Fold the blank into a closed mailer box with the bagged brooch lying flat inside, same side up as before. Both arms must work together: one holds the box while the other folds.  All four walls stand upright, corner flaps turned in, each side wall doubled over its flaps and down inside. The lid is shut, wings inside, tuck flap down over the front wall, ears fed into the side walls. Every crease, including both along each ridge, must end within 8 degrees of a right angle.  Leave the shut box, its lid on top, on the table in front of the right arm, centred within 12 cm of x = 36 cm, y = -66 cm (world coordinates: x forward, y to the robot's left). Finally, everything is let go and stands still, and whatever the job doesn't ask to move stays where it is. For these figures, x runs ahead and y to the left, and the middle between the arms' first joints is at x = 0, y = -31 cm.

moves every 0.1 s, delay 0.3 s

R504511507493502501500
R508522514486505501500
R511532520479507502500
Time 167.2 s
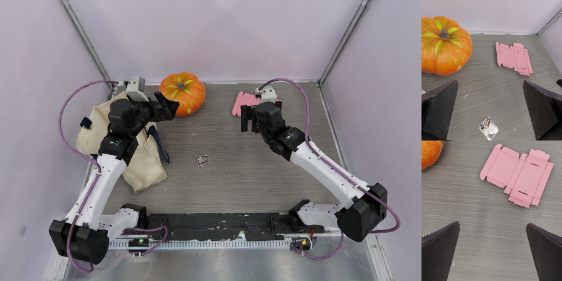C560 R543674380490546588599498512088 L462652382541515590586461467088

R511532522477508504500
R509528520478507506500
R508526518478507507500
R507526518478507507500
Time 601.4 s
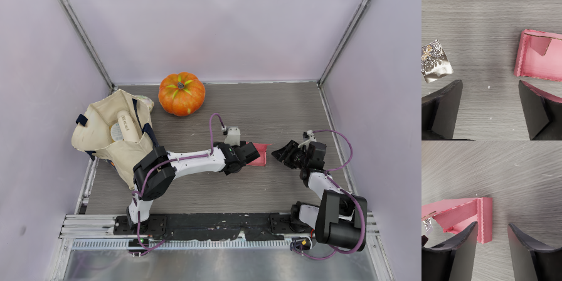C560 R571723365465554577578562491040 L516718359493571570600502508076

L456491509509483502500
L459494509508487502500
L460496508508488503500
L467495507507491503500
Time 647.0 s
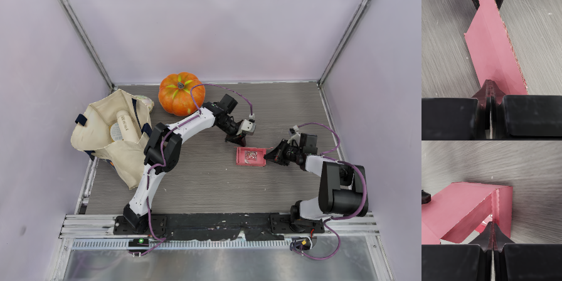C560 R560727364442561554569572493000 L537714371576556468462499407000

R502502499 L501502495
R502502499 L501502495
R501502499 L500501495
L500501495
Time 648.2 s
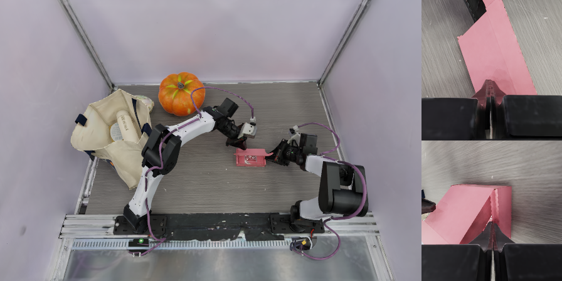C560 R560727364442561554569572493000 L538715368576557469465497407000

R501501499
R501499499
R502498499
R507496499
R511494499
R517493494502500496500
R520492490505500494500
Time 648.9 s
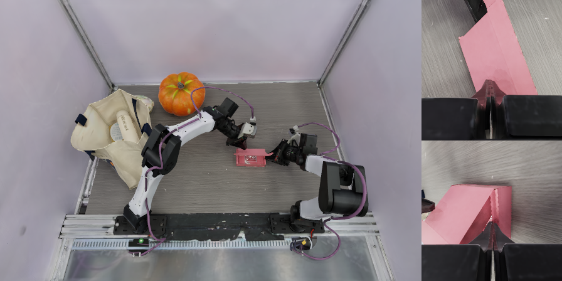C560 R560727364442561554569572493000 L538715368577557469465497407000

R519490486507499493500
R517486486511498493500
R512483488515499490500
R508483489517501487500
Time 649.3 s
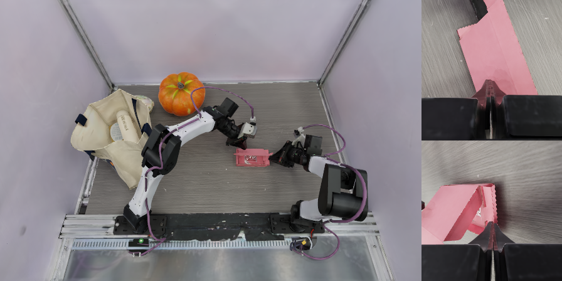C560 R566728362448565556573568490000 L538715368577557469465497407000

R504485489517502486500
R503484493516503487500
R502485497514502490500
R500487500510501494500
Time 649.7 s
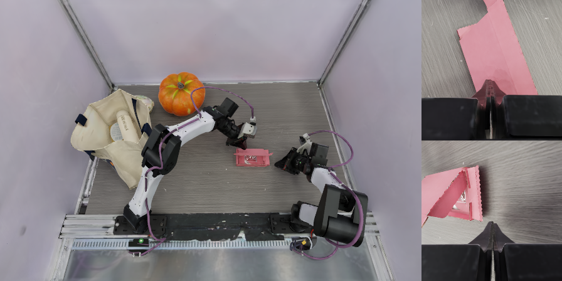C560 R571728355458565563581559493000 L538715368577557469465498407000

R499488501509501496500
R498488500509500496500
R498487499510500495500
R498486499511501495500
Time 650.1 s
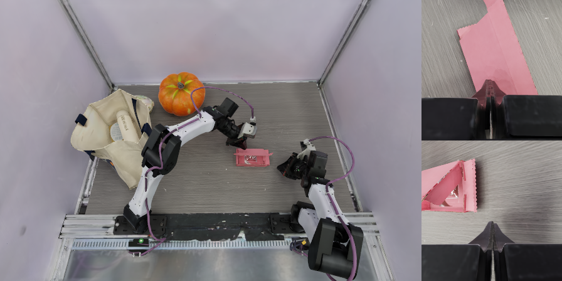C560 R574727352470563572588548495000 L538715368577557469464498407000

R498485501510500495500
R496487502508499498500
R496488504505499501500
R495489505504498502500
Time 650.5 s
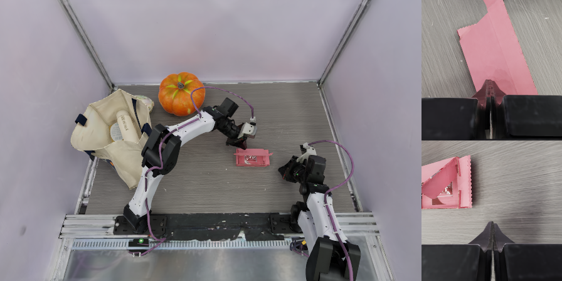C560 R574727350476561576591542495000 L538715368577557469464498407000

R494487507505497502500
R493485508506497503500
R493485508506497503500
R493485508506497503500
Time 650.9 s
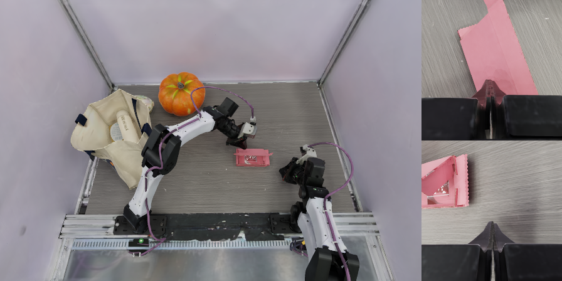C560 R575727349479561576592539494000 L538715368577557470464498407000

R493485508506497503500
R494486508506498502500
R497487507505498502500
R499490506504499501500
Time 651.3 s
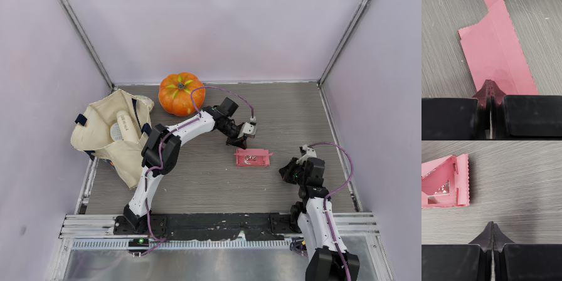C560 R575727349478561576592539495000 L538715368577557470464498407000

R501492505
R502495504
R502497502
R502500500
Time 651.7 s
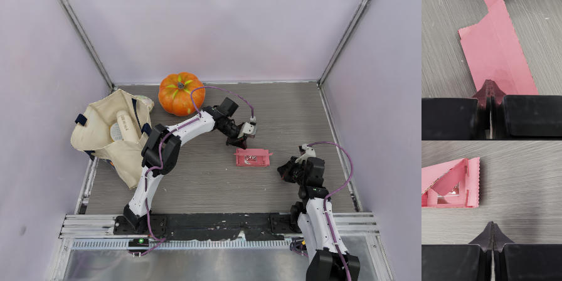C560 R573725350475557578591541499000 L538715368577557470464498407000

R502502499
R502502499
R501502499
R501502499
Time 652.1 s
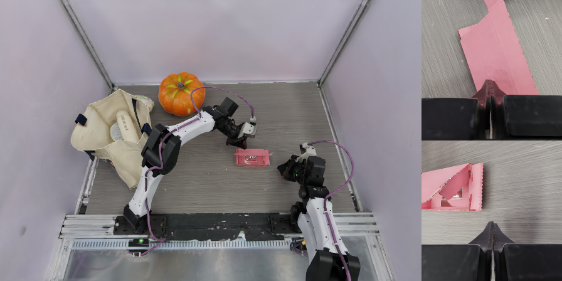C560 R573723351474556579591541500000 L538715368577557470464498407000

R500502499
R500502499
hold
hold
hold
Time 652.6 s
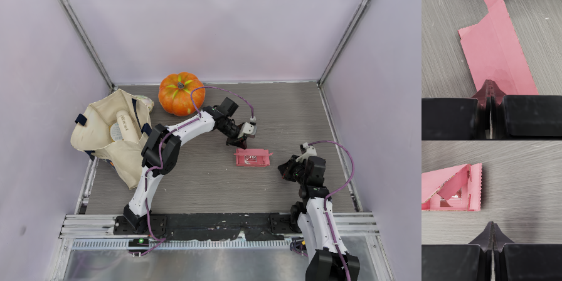C560 R573723351475556579591541499000 L538715368577557470464498407000

R495500500501500499500 L499493500500494501500
R489499501502499498500 L498486501500489501500
R484498501504498498500 L497478502500483500500
R483498502505499498500 L497471502501480500500
R485499503506500498500 L497469500502476498500
R485502503506501498500 L498473496503473497500
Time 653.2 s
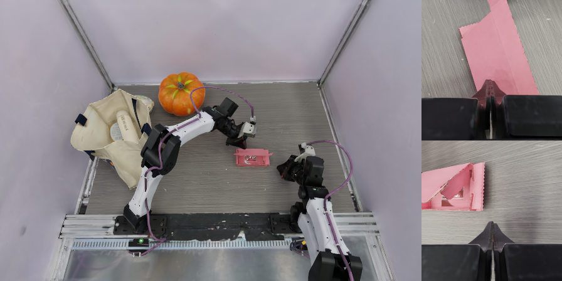C560 R571723351474556579591541501000 L537715368577557472469496405000

R486506503505501498500 L496481492502471497500
R486508504505502498500 L498484491502470497500
R487508506506502498500 L501482493503469496500
R487509507506502498500 L499481495503468495500
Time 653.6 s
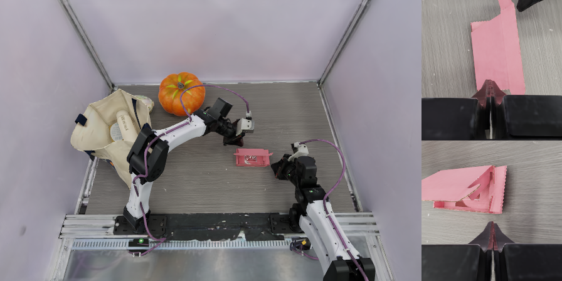C560 R563720351470551581592539509000 L533707367581558492493496400000

R487508508506503498500 L498484496504467494500
R487506509507503498500 L498488496504467494500
R491505509507503499500 L498491495504467494500
R496505510506504500500 L498493495504467494500
